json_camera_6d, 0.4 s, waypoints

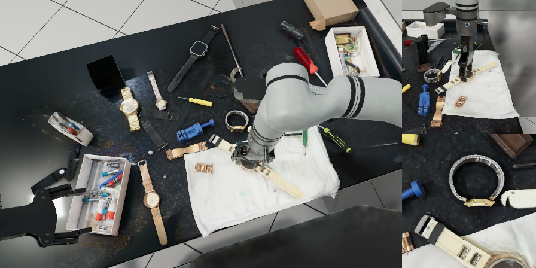R 121 62 704, 0 36 93, 100 2 -1, 58. L -212 135 507, 78 -1 63, 29 89 -35, 62. Camera 703, 0 -36 -93
{"right": {"position": [0.121, 0.062, 0.704], "rotation": [0.018, -0.934, 0.357, 1.000, 0.016, -0.009], "gripper": 0.058}, "left": {"position": [-0.212, 0.135, 0.507], "rotation": [0.553, -0.455, -0.698, 0.291, 0.890, -0.350], "gripper": 0.062}}

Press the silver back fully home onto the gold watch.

{"right": {"position": [0.121, 0.058, 0.695], "rotation": [0.018, -0.933, 0.358, 1.000, 0.016, -0.009], "gripper": 0.054}, "left": {"position": [-0.212, 0.135, 0.507], "rotation": [0.553, -0.456, -0.697, 0.291, 0.890, -0.350], "gripper": 0.062}}
